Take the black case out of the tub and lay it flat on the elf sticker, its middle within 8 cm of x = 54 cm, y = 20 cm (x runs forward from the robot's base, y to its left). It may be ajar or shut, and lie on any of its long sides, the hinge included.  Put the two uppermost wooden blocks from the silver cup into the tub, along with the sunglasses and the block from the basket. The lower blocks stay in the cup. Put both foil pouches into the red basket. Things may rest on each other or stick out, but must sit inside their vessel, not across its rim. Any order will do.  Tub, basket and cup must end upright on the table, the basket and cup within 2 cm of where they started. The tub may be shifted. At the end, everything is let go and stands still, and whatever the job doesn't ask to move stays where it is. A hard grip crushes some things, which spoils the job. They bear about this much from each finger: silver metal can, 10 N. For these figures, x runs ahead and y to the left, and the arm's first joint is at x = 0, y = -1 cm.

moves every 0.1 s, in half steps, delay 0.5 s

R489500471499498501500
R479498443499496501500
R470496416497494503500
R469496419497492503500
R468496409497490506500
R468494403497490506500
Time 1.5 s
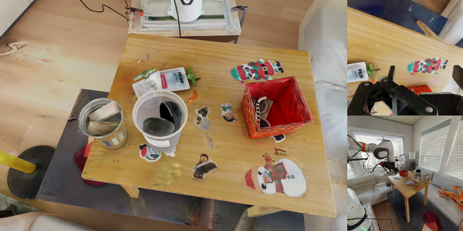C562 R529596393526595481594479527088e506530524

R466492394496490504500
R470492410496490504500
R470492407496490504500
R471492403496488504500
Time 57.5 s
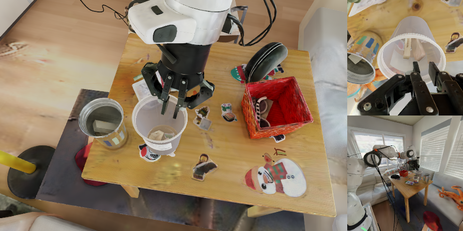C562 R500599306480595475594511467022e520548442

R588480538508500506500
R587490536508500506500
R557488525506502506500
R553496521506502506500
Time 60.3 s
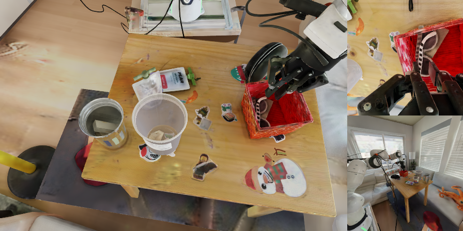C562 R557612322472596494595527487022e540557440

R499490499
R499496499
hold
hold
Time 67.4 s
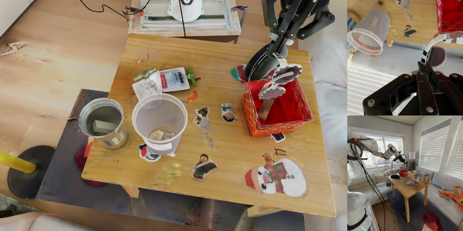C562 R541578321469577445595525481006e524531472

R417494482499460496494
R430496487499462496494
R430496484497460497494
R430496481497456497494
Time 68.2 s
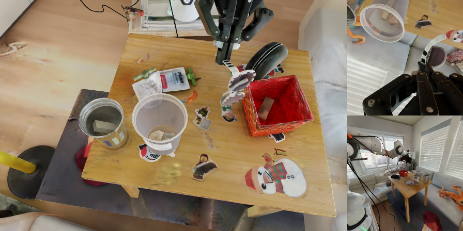C562 R518575315486578439597524507006e516530473

R426504457494446503494
R430508456494444503494
R442508453494442503494
R447508451494442503494
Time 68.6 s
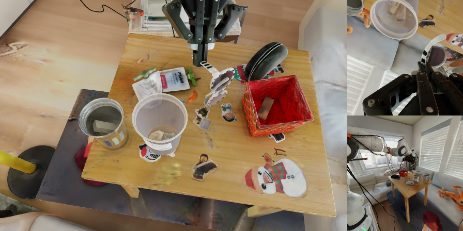C562 R508574313501578438593522529006e514530472

R450510448494442503494
R457524447493446501494
R462538445493452501494
R479562451493466501494
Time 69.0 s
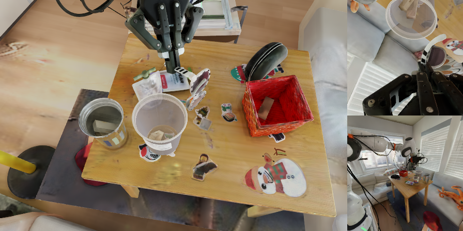C562 R497576310518577439583522552006e512532466

R493580457494476500494
R505586468496486498494
R509584478496490498494
R502574484494494497494
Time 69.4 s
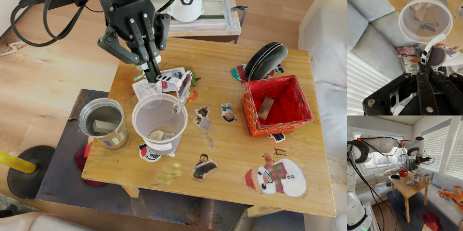C562 R489579307533576445567523571006e509538456

R496566490493498498494
R494556494493500498494
R494546497492500497494
R497534497493500496494
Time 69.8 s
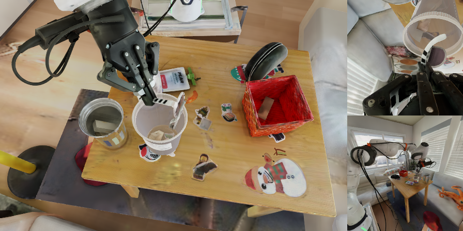C562 R489592303537577449559523577006e508542449

R496528498493500496494
R496524498494500497494
R494522497493500498494
R494522497493500498494
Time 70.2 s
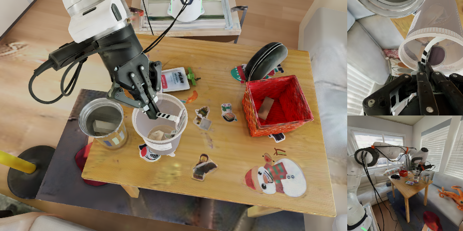C562 R489600302537577449559523578006e508544447

R494518497493500498494
R494518497494500497494
R494518497494500497494
R494516497493500496494
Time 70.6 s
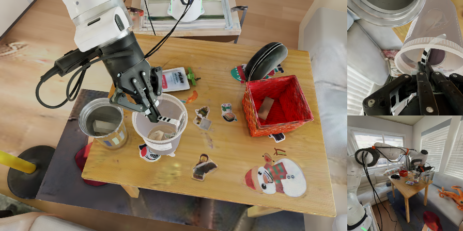C562 R489604302538577449559523578006e508544447

R496512496492500497494
R493508496493500498515
R493506496493500498515
R494504497494500497514
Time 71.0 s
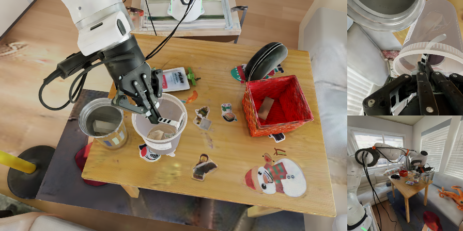C562 R489606302538577449558523578006e508544447

R494504497494500497505
R494504497
R496502498
R500500500
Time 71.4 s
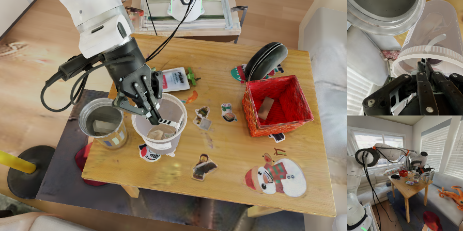C562 R490607302538577449558523578016e508544446

hold
hold
hold
hold
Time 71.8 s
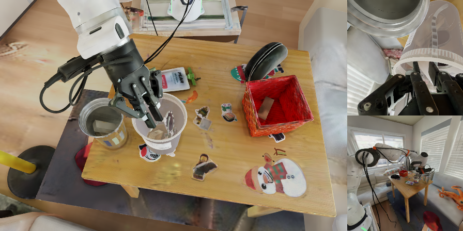C562 R489608302539576447559524577021e508544446

hold
hold
hold
hold
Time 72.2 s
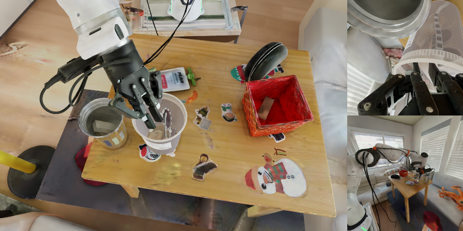C562 R489608302539575447558524577021e507544447

R487468521
R474436539
R493426542504510499500
R520430544510520499500
R558460544520532498500
R587486539523542498500
R569504529518534499500
R569512529518538499500
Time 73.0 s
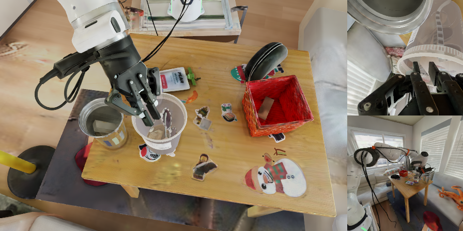C562 R486602303538574445559526576021e508542449

R561514533520544498500
R540510528517536498500
R552506528517538498520
R557504528518544499520
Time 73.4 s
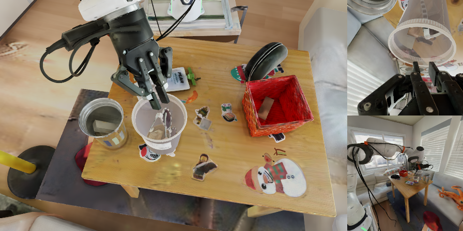C562 R497596307531578445570520568021e511537456

R567508530521552499518
R580508529521554499508
R580512526520556498500
R574514523520558498500
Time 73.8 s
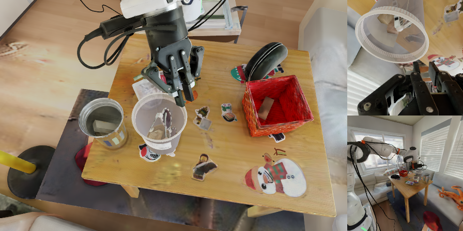C562 R507598309524581447581514557024e515535460

R566518523521558499500
R563522523523558498500
R560526520524558499500
R556526513524558502500
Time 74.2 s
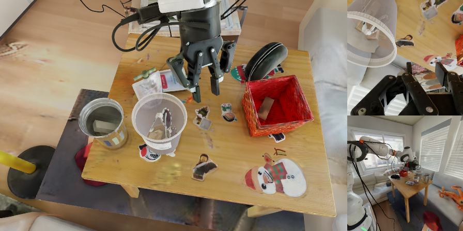C562 R520599313512587452592508538042e518534463

R554528504524560505500
R554530498522560506500
R554532493521560508500
R554532493521560508500
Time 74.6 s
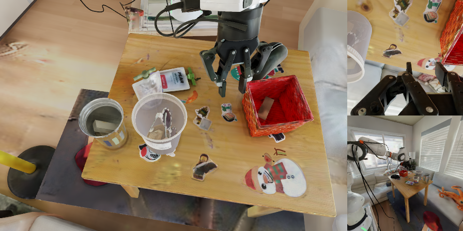C562 R533602318505591459599502515042e523534464

R531520487515546510500
R527518485514542512500
R524516488512540510500
R527516491514540509500
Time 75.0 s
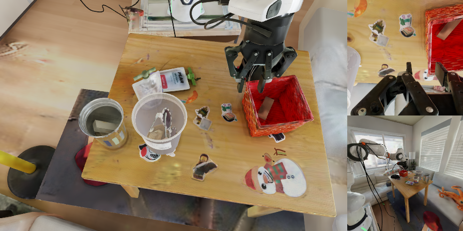C562 R545607322499595470599498490042e528536461

R520510489510532507500
R519508488508528506500
R516508490507526507500
R514508492508526506500
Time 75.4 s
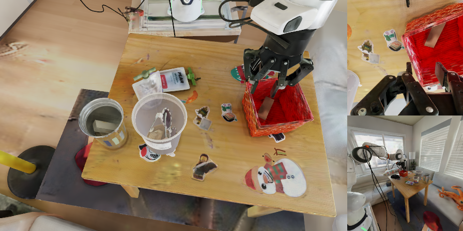C562 R552611323493598479596501471042e534541456

R514508492507524507500
R514508492506522506500
R512508492506522506500
R513508493506522506500
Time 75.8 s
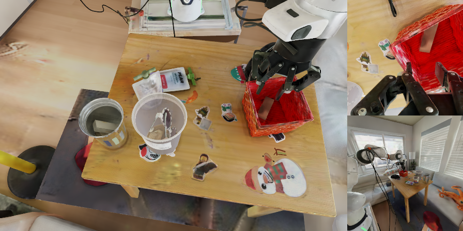C562 R556614324491598485592502461042e537544452

R509504495506520506500
R504502493504516507500
R500500492504512507500
R496500493503510506500
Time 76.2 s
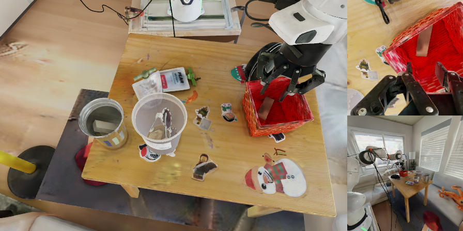C562 R559615324490599488589503455042e539547450

R495500491503510506500
R493500493503510506500
R496500490500508506500
R500498492498506504500
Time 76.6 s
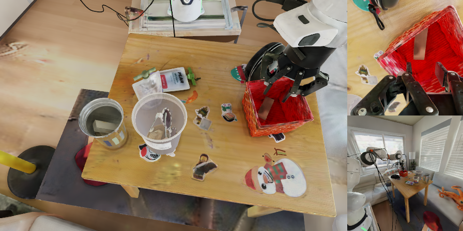C562 R560616324490599490587504451042e540548449

R502496493
R501494499
R500494500
R500496503
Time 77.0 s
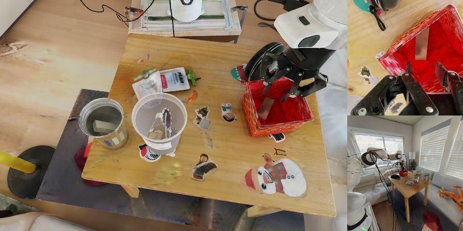C562 R560616324488599492585506448042e541550447

hold
R498500504
R498500504
R498502504
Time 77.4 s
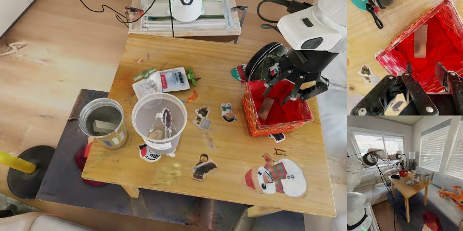C562 R560616323486599491584507447042e542551446

R498502504
R498502504
R498502504
R498502504
R498500504
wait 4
R501526499501500499500
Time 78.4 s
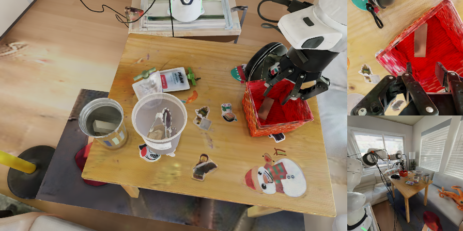C562 R560616323486599491584507447042e542551446

R503554497504500499500
R504580493507500499500
R509594486506500497500
R509592480
R508582479
R506564480
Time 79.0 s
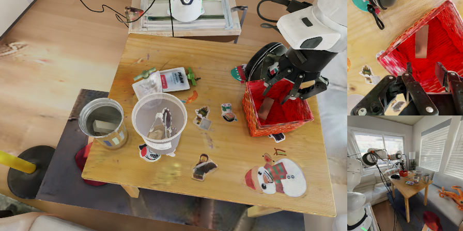C562 R559618324486599493584508447042e542551446

R506550483
R506536483
R507530485
R506524486
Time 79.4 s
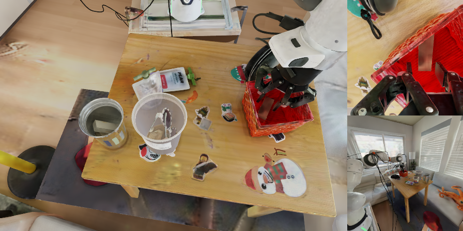C562 R559628325485599496584510447042e543553445

R507520487
R507516487
R509510486
R509508486499500496460
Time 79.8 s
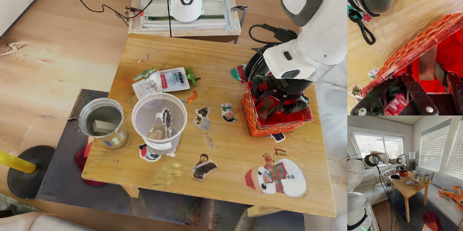C562 R559635324485599496584510446042e544554444

R509508486499500496460
R507508487499500496461
R503506489499500499472
R502506490500498500475
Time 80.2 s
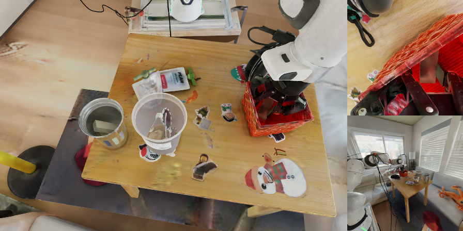C562 R559636325485599496584510446042e544554444

R502506493500498500475
R502506493500498500475
R500506494
R502506496
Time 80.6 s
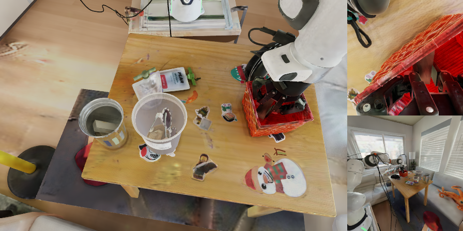C562 R560636324487599495584508446025e544554444

R500506497
R499506499
R500480500
R500452500
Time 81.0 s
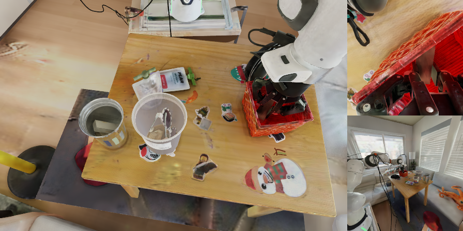C562 R560636323488599495584508446025e544555444

R501424501
R500398506
R497376508
R494360511
R491390514
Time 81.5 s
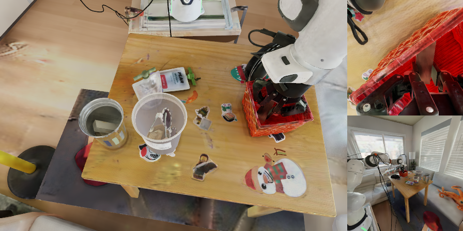C562 R560635322488599494584507446025e543555443

R491426514
R490462515
R491480517
R491486517
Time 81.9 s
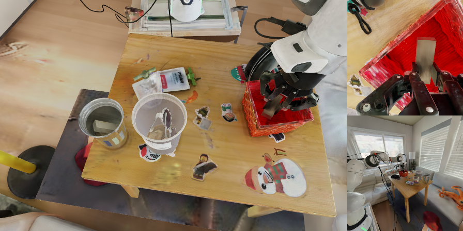C562 R561622321488599494584507447025e542555443

R491486514
R491486511
R491486508
R491488505
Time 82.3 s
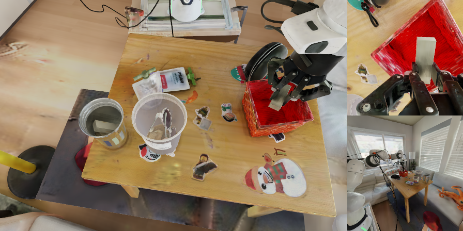C562 R561615321489599494584506447025e541555442

R493492504
R496496504
R498498504
R501500504
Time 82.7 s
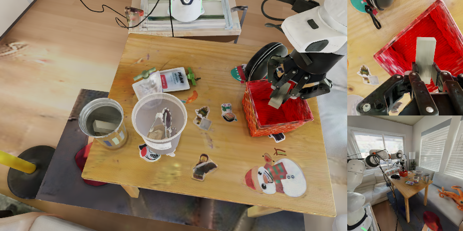C562 R561614322488599495584507447025e541555442

R501500504
R501502504
R501502504
R501502504
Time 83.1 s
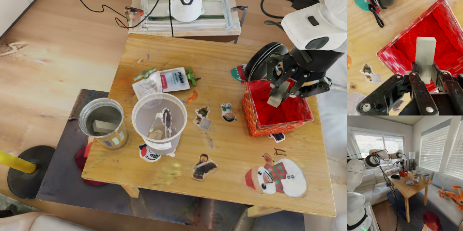C562 R560613322487599495584508447025e541555442

R500502503
hold
hold
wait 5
R489480532500504500490
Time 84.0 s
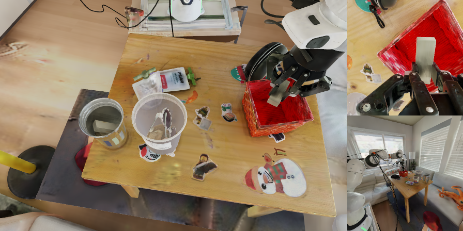C562 R560613323487599495584508447025e541554443

R476458564500508500490
R467458590500510500490
R464464601497512497490
R471482591499512496490
R468510588497512494490
R464528584497512494490
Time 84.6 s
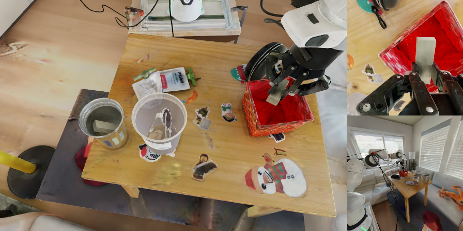C562 R558612325486599496584510447025e540551446

R464536576496512496490
R461544573496512496490
R460546571496512496490
R459548570496512496490
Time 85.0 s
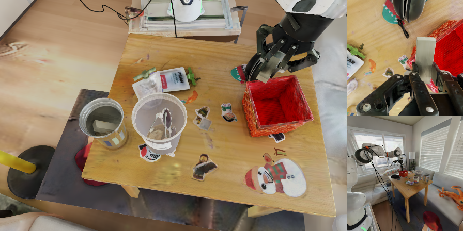C562 R553606338485599497582511443025e536541457

R472532549496510496490
R472530549493510496490
R469530549493512496490
R463536554492512497490
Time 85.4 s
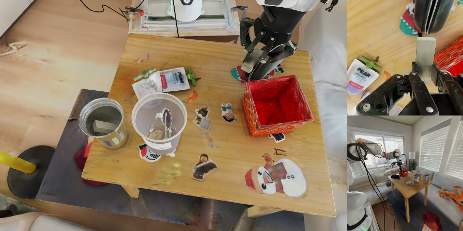C562 R546613349485599499579511440025e529534466

R471524542492512497490
R477534533493510496490
R480546528493510496490
R480554522492510497490
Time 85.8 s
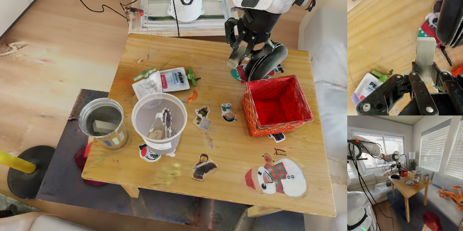C562 R540620358485599500578512438025e523530473

R484550510493510498490
R490540498493508498490
R493522487492508500490
R492508480492508500490
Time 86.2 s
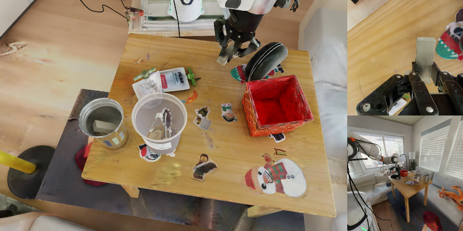C562 R536628366486599500576511436025e517528478

R492500477492508500490
R492502477493508501490
R492500477493508501518
R492500477494508500518
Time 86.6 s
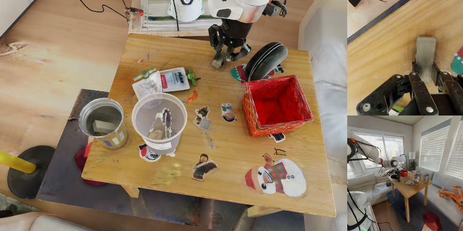C562 R535636370486599501576511436025e516528479

R492500477494508500518
R494498476493508501510
R493496479494508500500
R495496483496506501500
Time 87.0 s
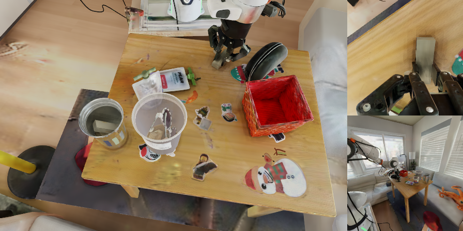C562 R535637370487599500576510436025e515528479

R496496487
R499496490
R500496492
R502496493
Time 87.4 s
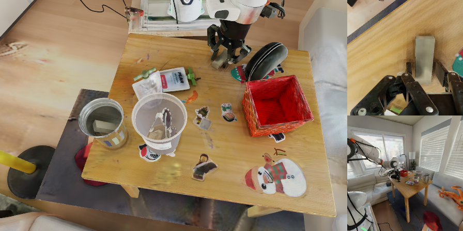C562 R534637369487599498574508434042e515528479

R502496496
hold
R500496500512500489500
R499496501522500479500
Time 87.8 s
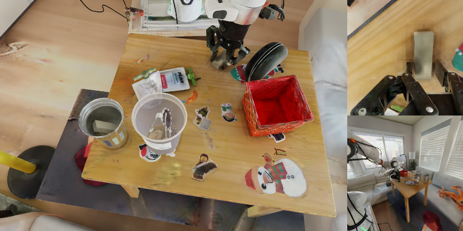C562 R534637368487599497573508432042e515528479

R499494501530500468500
R497492497535498464500
R499492493535498461500
R500494492535496461500
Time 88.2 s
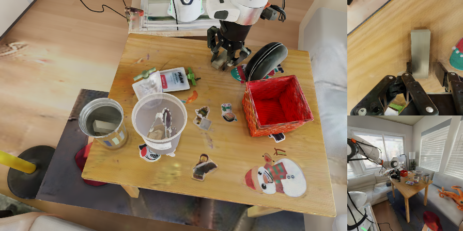C562 R534637367487599497573508432042e516528477

R503496489535496461500
R505496487532496461500
R506498486532496461500
R506498486532496461500
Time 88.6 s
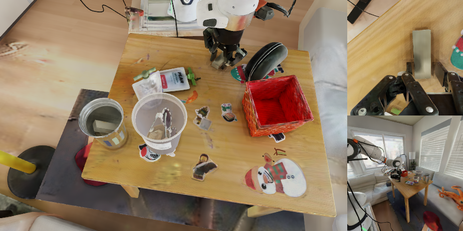C562 R533636368503599513572506431042e519530473

R506498486532496458500
R507498485532496458500
R506498483529496461500
R508498482524496464500
